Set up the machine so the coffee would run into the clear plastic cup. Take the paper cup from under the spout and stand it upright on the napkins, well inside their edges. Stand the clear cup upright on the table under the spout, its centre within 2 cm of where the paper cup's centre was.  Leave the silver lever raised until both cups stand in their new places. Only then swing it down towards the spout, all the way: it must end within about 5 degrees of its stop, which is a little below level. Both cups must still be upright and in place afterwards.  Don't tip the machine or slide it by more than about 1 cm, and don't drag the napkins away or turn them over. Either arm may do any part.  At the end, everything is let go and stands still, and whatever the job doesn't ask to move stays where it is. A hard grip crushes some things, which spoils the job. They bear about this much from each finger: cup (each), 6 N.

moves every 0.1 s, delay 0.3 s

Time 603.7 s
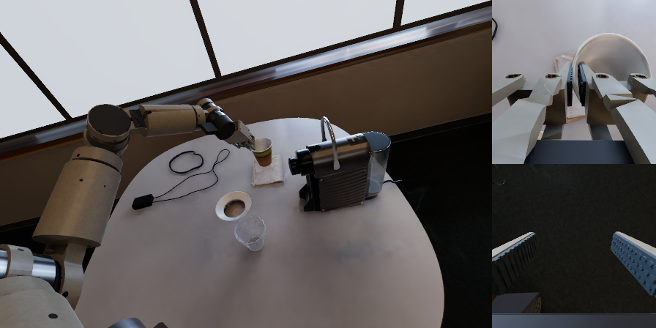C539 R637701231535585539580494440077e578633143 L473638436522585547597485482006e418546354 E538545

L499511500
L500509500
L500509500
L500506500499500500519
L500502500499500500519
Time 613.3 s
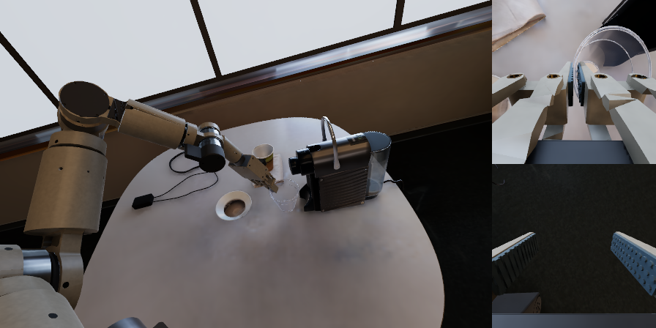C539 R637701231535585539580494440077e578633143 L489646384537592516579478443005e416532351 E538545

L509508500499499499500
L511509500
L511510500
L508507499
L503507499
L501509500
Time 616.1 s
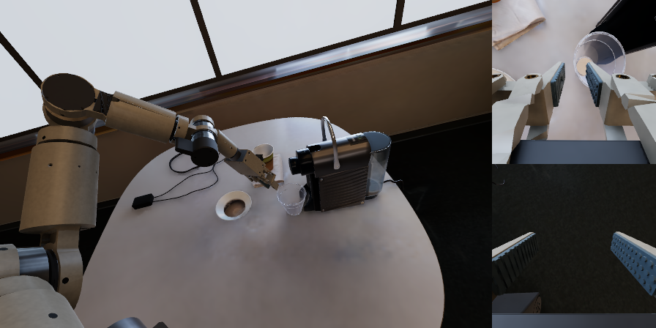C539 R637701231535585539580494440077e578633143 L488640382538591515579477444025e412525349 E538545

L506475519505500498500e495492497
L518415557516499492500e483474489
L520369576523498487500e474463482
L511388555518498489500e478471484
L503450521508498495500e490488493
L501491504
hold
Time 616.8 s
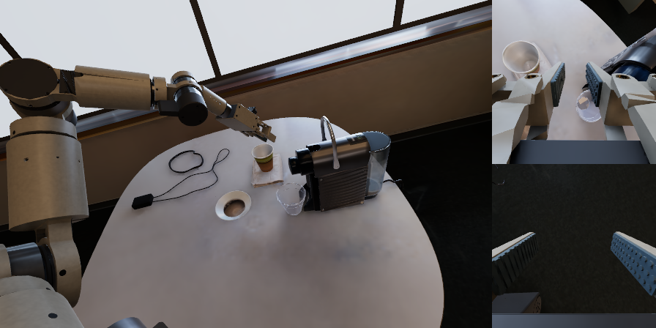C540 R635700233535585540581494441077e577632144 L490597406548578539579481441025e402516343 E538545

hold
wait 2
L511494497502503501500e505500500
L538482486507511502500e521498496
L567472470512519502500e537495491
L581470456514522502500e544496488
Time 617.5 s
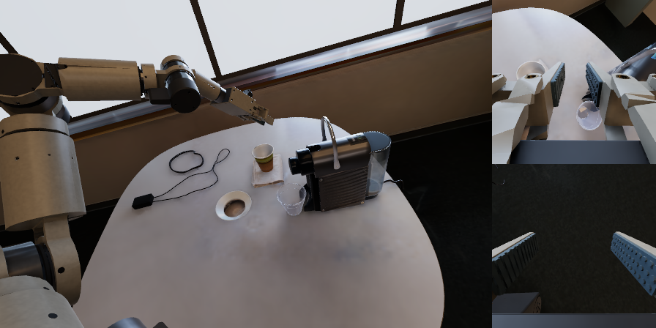C540 R635700233535585540581494441077e577632144 L491594407549577541578482441025e402514341 E538545

L576476450512520502500e542499488
L550487462507513501500e528501492
L519497484502505500500e511501497
L503500497
hold
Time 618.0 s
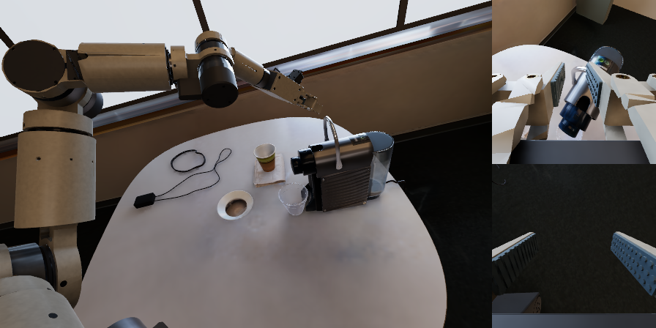C540 R635700232535585539581494441077e577632144 L525581389559571538555499417025e418513337 E538545

hold
hold
L505504500
L509508500
L510510499
L510510499
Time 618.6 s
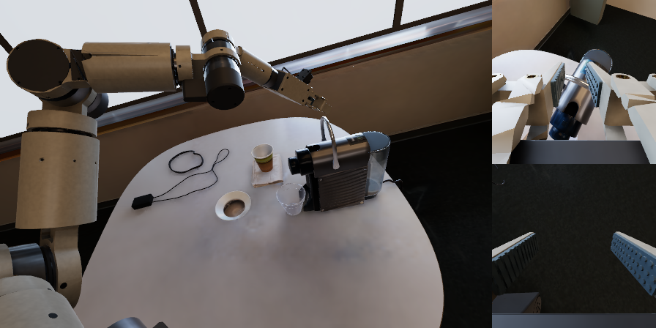C540 R635700233535585540581494441077e577632144 L528581387560571538553500415025e421513336 E538545

L510510499
L510510499501501501500
L510510499
L510510499
L507506500
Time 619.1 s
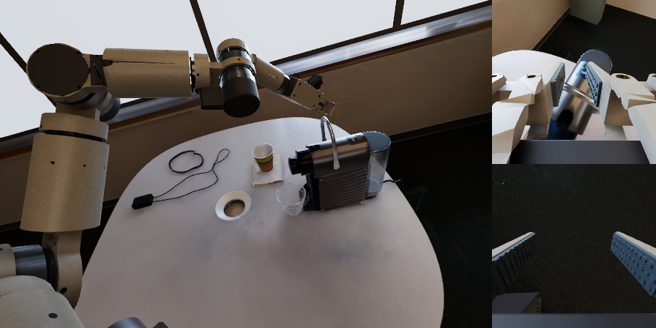C540 R635700233535585540581494441077e577632144 L534586386560571538553500415025e426516336 E538545

L496503499500500499500
L488502498
L486502500501499499500
L486502500501499498500
L485503499501500498500
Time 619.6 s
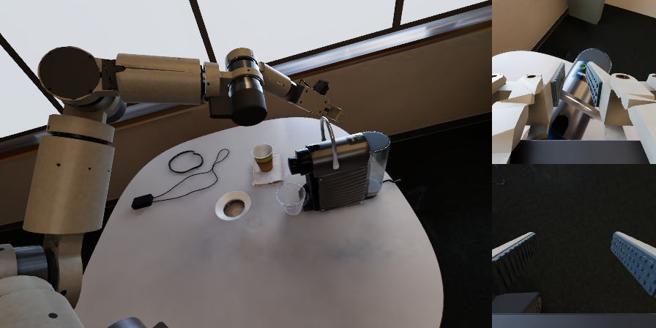C540 R635700233535585540581494441077e577632144 L535589386561570538552501415025e429516335 E538545

L486503499
L490502500
L491502500501500499500
L488504500501500498500
L485506501501499498500
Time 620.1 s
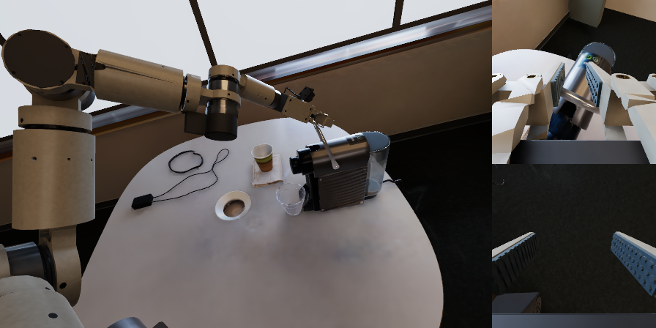C539 R637701231535585539580494440077e578633143 L533591385563568538552500414025e427511335 E538545

L487506499501500497500e468523527
L487505499
L486505499501500498500
L490504499e480519514
L491507499500500498500
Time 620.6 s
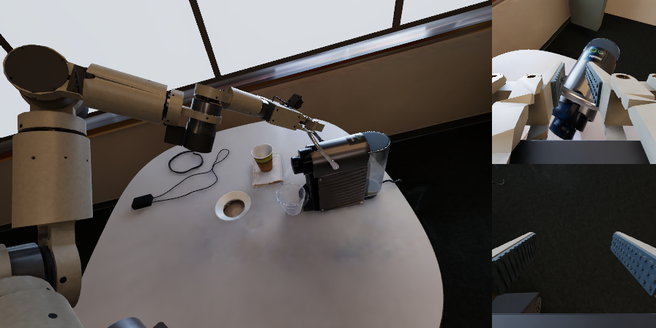C539 R637701231535585539580494440077e578633143 L526593385565564540551501414025e416516342 E538545

L490508499
L489509499500499498500
L489509499501499497500
L489510499
L489509499501500498500
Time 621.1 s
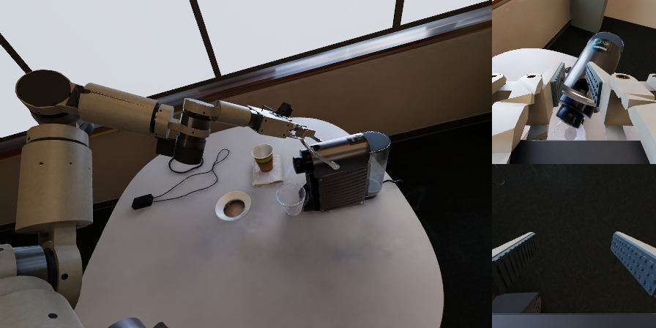C539 R637701231535585539580494440077e578633143 L521596385567561541552501414025e406524348 E538545

L492506500
L493509499500500499500
L492511499501500498500
L492512499e486526505
L492513499501500498500
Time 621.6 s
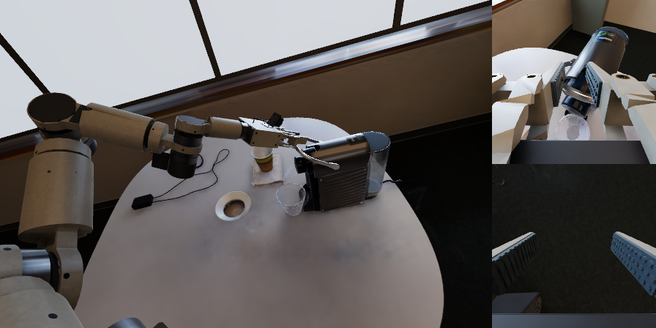C539 R637701231535585539580494440077e578633143 L516600385569558543552501414025e398535352 E538545

L492513499501500497500
L491513499
L494508499500500499500
L496509500501500498500
L496512500
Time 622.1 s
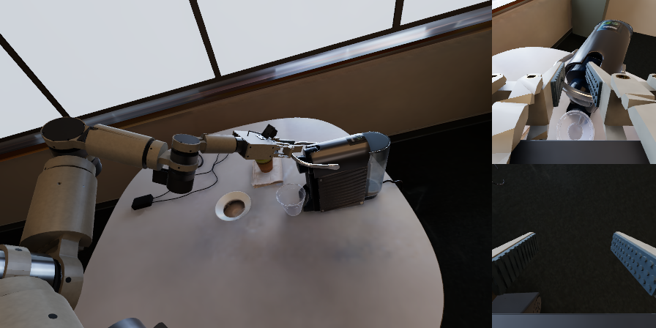C539 R637701231535585539580494440077e578633143 L512606384572554544552501414025e392547354 E538545

L496514499501500498500
L496512499
L496512500500500498500
L497509500
L497506500
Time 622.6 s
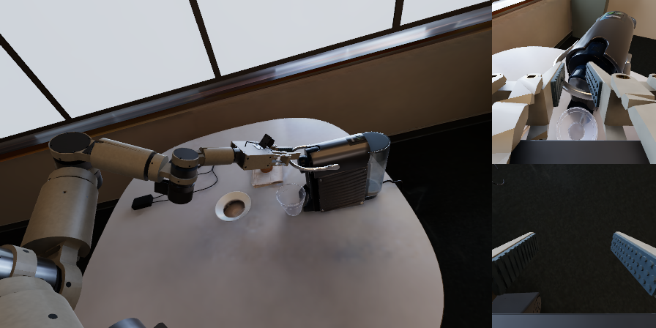C539 R637701231535585539580494440077e578633143 L509611384574551545551501414025e388555354 E538545

L498505500501499499500
L499507500e497515498
L499508499
L499505499500500499500
L500503500
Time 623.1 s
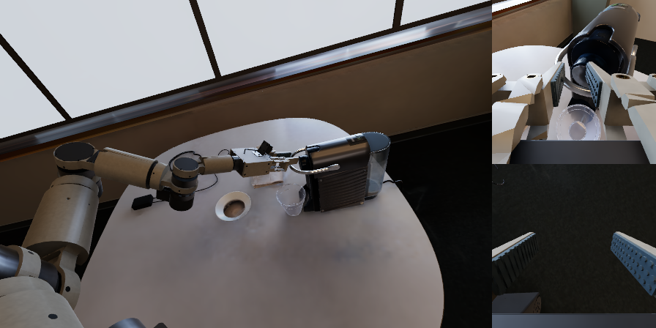C539 R637701231535585539580494440077e578633143 L508615384574549546552501414025e386561354 E538545

L500503500
L497496499
L495489499
L495486500
L496489501
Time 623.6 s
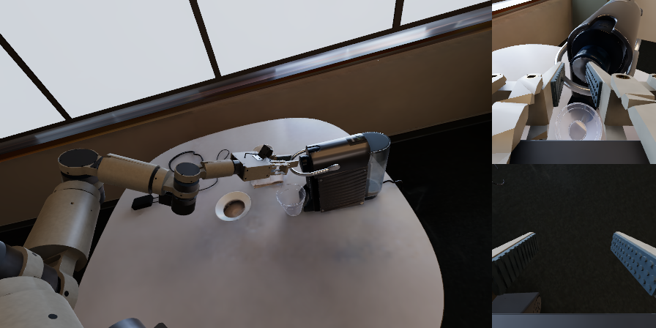C539 R637701231535585539580494440077e578633143 L508617384575548546552501415025e385564353 E538545

L498495501
hold
hold
hold
L488491508e487493497
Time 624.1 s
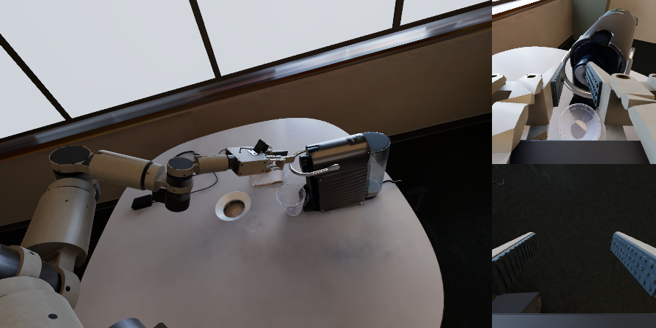C539 R637701231535585539580494440077e578633143 L506613384575548546552501415025e382561352 E538545

L466475520e465483489
L464470520e462484486
L483483510e482493493
L497495502
hold
hold
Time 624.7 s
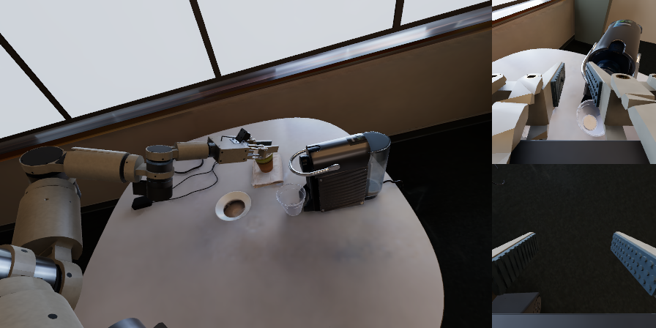C539 R637701232535585539580494440077e578633143 L494604390575548546552501415025e372556349 E538545

hold
hold
hold
hold
hold
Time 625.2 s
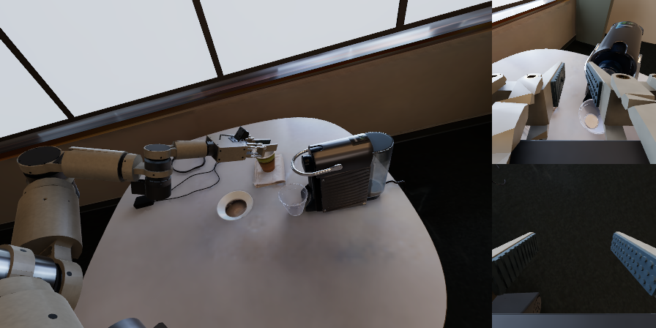C539 R637701231535585539580494440077e578633143 L495604390575548546552501414025e371556349 E538545

hold
hold
hold
hold
hold
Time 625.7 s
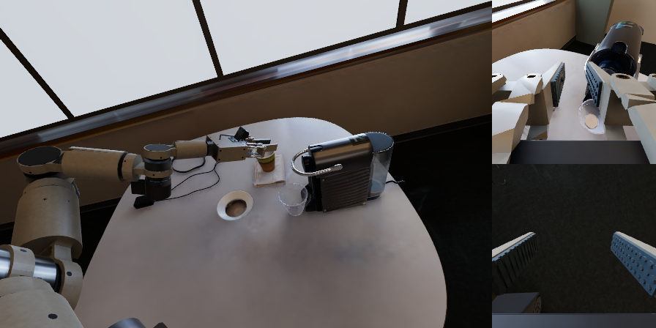C539 R637701231535585539580494440077e578633143 L495604390575548546552501415025e371556349 E538545

hold
hold
hold
hold
hold
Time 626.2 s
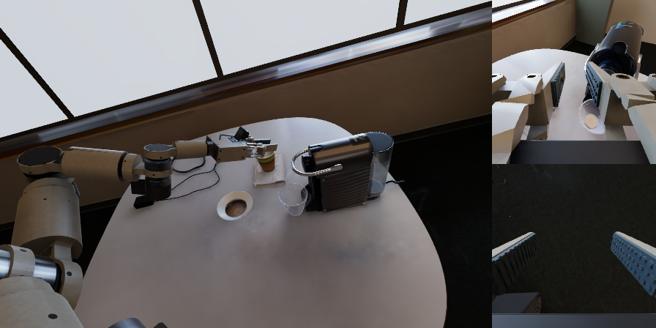C539 R637701231535585539580494440077e578633143 L495604390575548546552501415025e371556349 E538545

done
